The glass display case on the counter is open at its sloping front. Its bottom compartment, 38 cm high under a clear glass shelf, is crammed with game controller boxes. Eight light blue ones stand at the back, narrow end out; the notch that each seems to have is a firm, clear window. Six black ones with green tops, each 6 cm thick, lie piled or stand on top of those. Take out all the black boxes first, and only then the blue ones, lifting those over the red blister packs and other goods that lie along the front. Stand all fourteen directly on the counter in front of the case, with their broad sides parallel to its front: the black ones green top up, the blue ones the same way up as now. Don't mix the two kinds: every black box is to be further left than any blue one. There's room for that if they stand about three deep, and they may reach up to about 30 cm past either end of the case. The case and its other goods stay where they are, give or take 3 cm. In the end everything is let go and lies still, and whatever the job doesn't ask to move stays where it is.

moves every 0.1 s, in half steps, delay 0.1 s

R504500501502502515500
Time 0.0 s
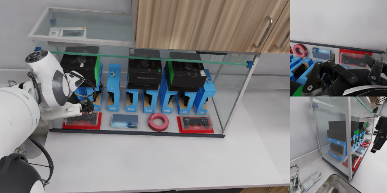C546 R453689400524596512403525495082e448586279

R507500501506506532500
R513494503507506541500
R507490504505504539500
R499486513504504538500
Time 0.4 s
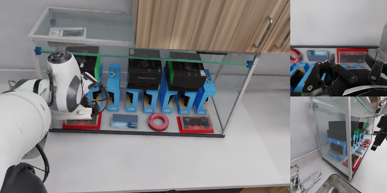C546 R455688401504599515400504500082e450586278

R505484515504506538500
R505482518502506540500
R504478520502504540500
R504474522504504538500
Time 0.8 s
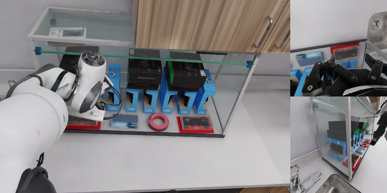C546 R456685404477596518403476504082e453586279

R504474522504506538500
R503474521505506539500
R504472522505506539500
R504470522507506538500
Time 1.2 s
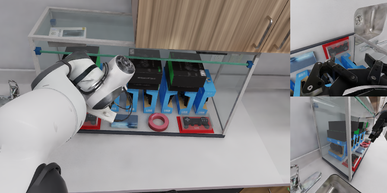C546 R457679408452585522414450508082e456586284

R501470523508506536500
R503472521509508538500
R503470521509508538500
R506470524508508536500
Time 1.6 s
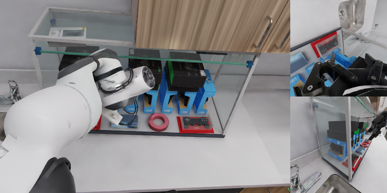C546 R458673412433568530431428509082e458587289

R503470527508506536500
R502470528509506538500
R503470530509508538500
R502468531509508538500
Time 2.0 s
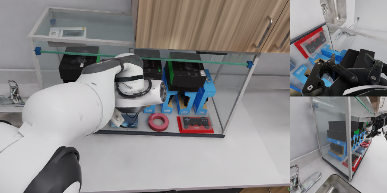C546 R458667418419545537454412508082e459589297

R501468533509506538500
R502472537509506538500
R504472538508506536500
R501470538508506536500
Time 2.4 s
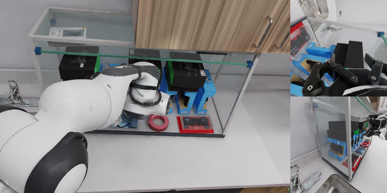C546 R458661424412519544480402504082e460591306

R501470541509506538500
R502484525507504522500
R502498510
R501494499
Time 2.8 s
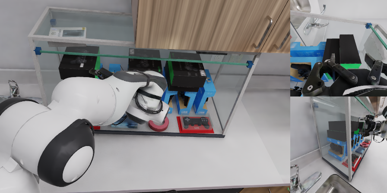C546 R458657431412499547501400500082e461595315

R501494499
hold
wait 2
R478500507
R457500515500498500500
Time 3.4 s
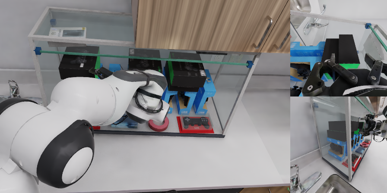C546 R458657431412500547500400500082e461595314

R443500525
R451498529
R463498524
R467496519
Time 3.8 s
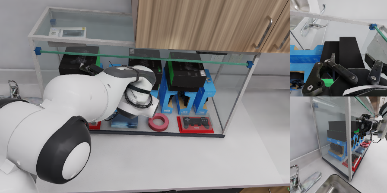C546 R448657435411500546500400500082e459594314

R481496513500500500460
R491496508500500500460
R500498503500502500460
R500500500500502500460
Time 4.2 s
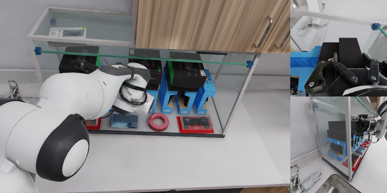C546 R444657437411500546500400500066e458594315

R503494481506498500460
R505488467508494499460
R508486464508494499460
R507484474508496499460
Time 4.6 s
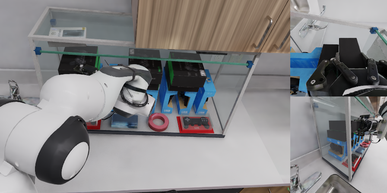C546 R445656433410499544499400496060e459594313

R501488477508496499490
R501490477506496500490
R504490480506496500490
R502488483506496500490
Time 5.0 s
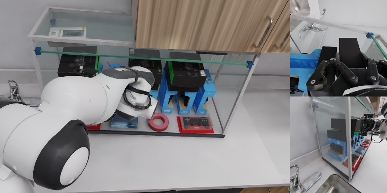C546 R445655429409498542498400492060e459593311

R502490486
R503492484504498501490
R503490484506498500490
R501492490
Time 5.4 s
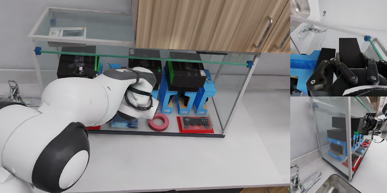C546 R446654426408498540498401489060e460593310

R500492497
R499494499
R499496499
R499496499
R500494500
R500494500
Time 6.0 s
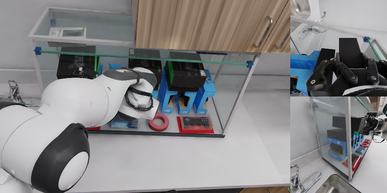C546 R446653426408498540498401488060e460592310

hold
hold
hold
R505498473508494497490
R509496444515488495490
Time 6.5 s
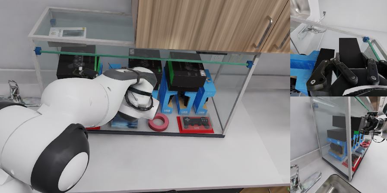C546 R446653425408497539497401487060e460592309

R515506425519484490490
R514514430521486489490
R509528436519484485490
R509532439519484482490
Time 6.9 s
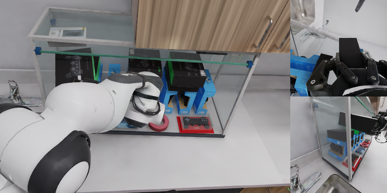C546 R448654411404499529492404473060e461592306

R513534440521484479490
R512534441523484477490
R508538446524484476490
R507538453524482476490
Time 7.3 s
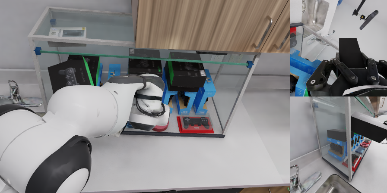C546 R451662400402510518482412456060e462591304

R505538459523482475490
R505538461523482475490
R501536466523484475490
R498536469523484475490
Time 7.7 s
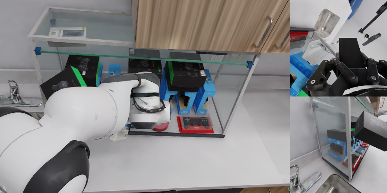C546 R452669391404526509474425439060e462590301

R497538470523482475490
R495538472523480475490
R497538476521480476490
R497538476523482475490
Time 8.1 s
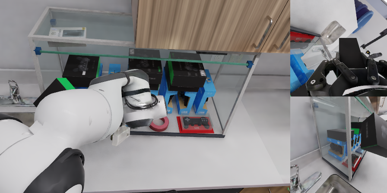C546 R451677385409542502472442423060e460589296

R497538476523482475490
R496538478523482475490
R496540480521480476490
R497542482520480475490
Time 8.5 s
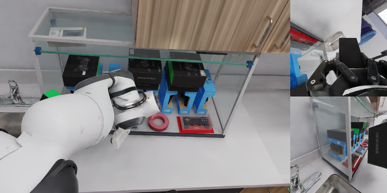C546 R450684381418557498475461411060e459587290

R497542482520480475490
R496540483521480473490
R496544483521478476490
R496546483520478475490
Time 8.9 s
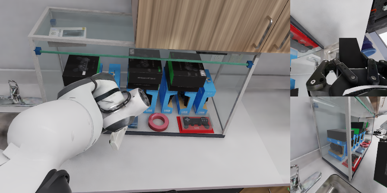C546 R450693378430571496484479404060e457587284

R500552484520478475490
R499552486521478473490
R498552487516484479490
R499546492510488485490
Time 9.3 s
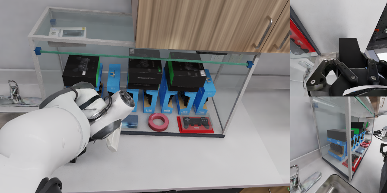C546 R449704375444583497497495400060e456586279

R504536496508490491490
R504524498507494493490
R503520500504498496490
R500518500
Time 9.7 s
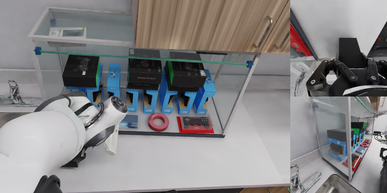C546 R449710373449586499502500400060e456586280

R500516503
R502516504
R500514503
R501514501
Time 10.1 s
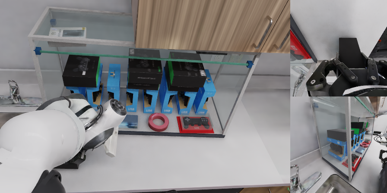C546 R449714373450586499502500400060e456586282

R500510503
R502508504501498499514
R502506504501498499514
R501504501500500500514
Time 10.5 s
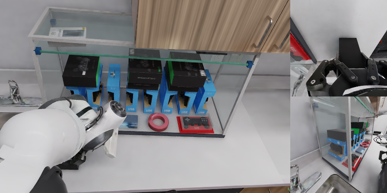C546 R449715373450586499503500400062e456586283

R501504501500500500509
hold
hold
hold
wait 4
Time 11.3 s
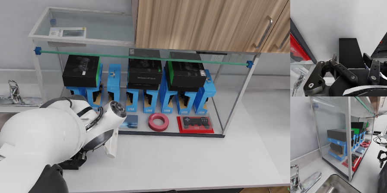C546 R449716374450586499503500400074e456586283

R516476500
R528452501
R545440497496504502500
R552448495492508506500
R554460502488514511500
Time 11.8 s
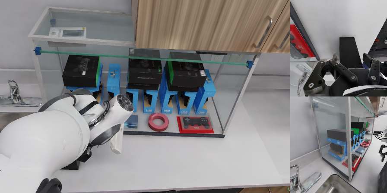C546 R455707374449586499501499400074e456586280

R553456512488518513500
R549454520485520516508
R545456524483524519508
R544460531481526521506
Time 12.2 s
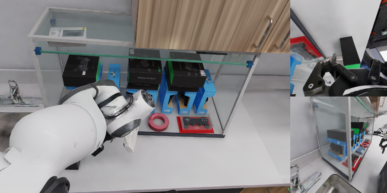C546 R466698377440580499487489402079e458587284

R542462534481526521500
R536462535480526522500
R536464535480526522500
R535466536483526522500
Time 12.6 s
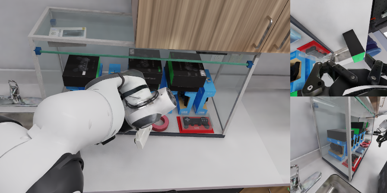C546 R475691384429570501470472409082e461589296

R535466536483526522500
R532466536482528524500
R533468538482526524500
R533468538482526524500
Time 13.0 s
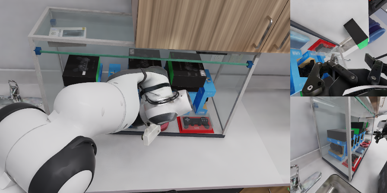C546 R482685391419558508459454421082e465593307

R535468539482526524500
R535468539482524524500
R535468539482524524500
R534468540483524525500
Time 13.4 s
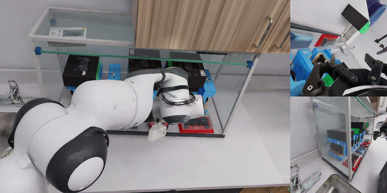C546 R489679399413546517455437437082e470598316

R535466539483524525500
R538468539483524525500
R538468542483524525500
R538468542482522527500
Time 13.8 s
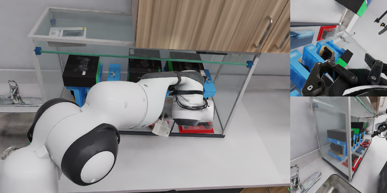C546 R496673408410533528457421455082e475603321

R539468540482522527500
R541468541482522527500
R541468541483522528500
R541466541483520528500
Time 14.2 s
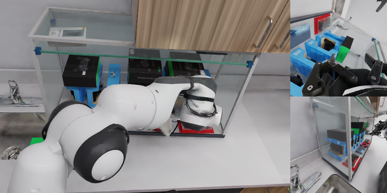C546 R504667417410520540468409474082e480607325

R542468543482520529500
R541470539485518526500
R534474530489516522500
R528480525490512518500
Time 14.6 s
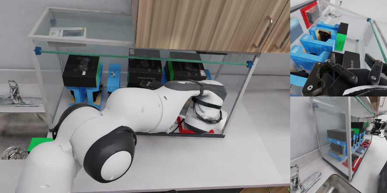C546 R512662425414508550484402489082e484611326

R514486515494506510500
R512490513496504507500
R515488513495506509500
R518486513495508509500
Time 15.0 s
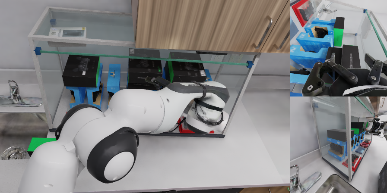C546 R516659429416504555491401495082e485612327

R513488509496506507500
R510490509496504507500
R510490509496504507500
R513492509496504507500
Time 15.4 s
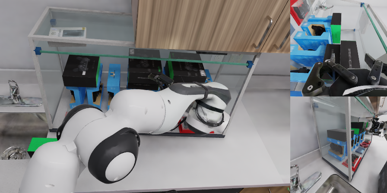C546 R518658431418502558497400499082e485612327

R512492508498504506500
R507494504
R503494500
R500496500
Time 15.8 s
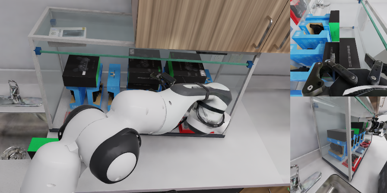C546 R520657432419501559499400500082e486613327

R500496500
R501496499
R503496500
R501496499
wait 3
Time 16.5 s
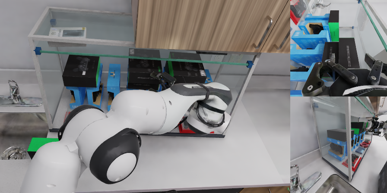C546 R520657432419500559500400500082e486613327

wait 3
R484500515
R468502530
R457502539
R457502534
R469498523
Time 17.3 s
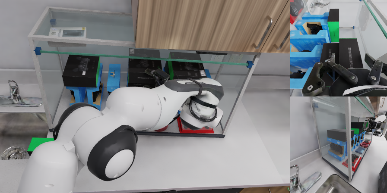C546 R513657438419500559500400500082e483612328

R471500520
R484500515500500500460
R492502506500500500460
R501500501500500500460
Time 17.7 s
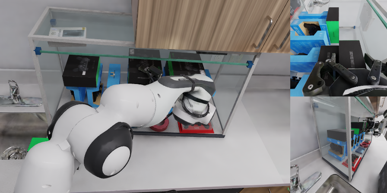C546 R508657441419500559500400500074e481611328

R501500501500500500460
R495494482505496497460
R491488468508492494460
R491486465507492495460
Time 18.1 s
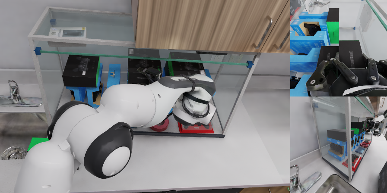C546 R507656439418500558499400498060e481610328

R496486475505494497460
R492492479505494497490
R494494479504494496490
R497492479504496496490
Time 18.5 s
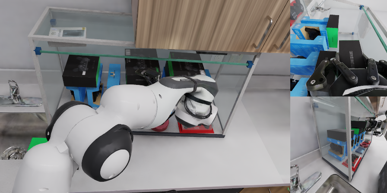C546 R506654434416500554496400494060e481609326

R496490483504496496490
R495494485
R496494486504496498490
R498494485504496498490
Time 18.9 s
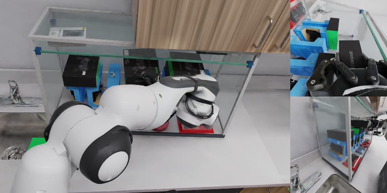C546 R505653431415501552494400492060e481607324

R498496490
R500496497
R499496499
hold
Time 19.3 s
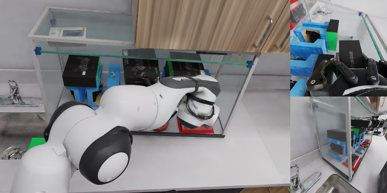C546 R505653430414501551493401491060e481607324

hold
R491496471508492494490
R484494443513486488490
R480504429515482484490
R480514435515484484490
R474530442514480481490
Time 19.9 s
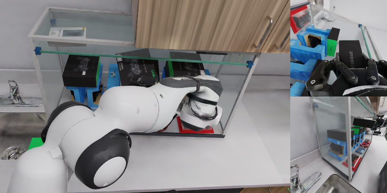C546 R502653419410505542486403481060e480605321

R475536443517480478490
R474536448520480478490
R472536454521480476490
R469542462521478476490
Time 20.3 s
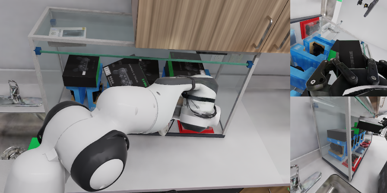C546 R496660408406515530475410465060e479603319

R470542471521478476490
R467540477521480479490
R465542480523480477490
R464540484523478477490
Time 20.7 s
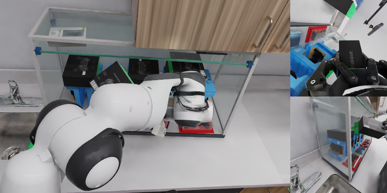C546 R490669402405527518467422446060e476601319

R462540488523478477490
R463542491523478480490
R461544490523478480490
R461542492521478479490
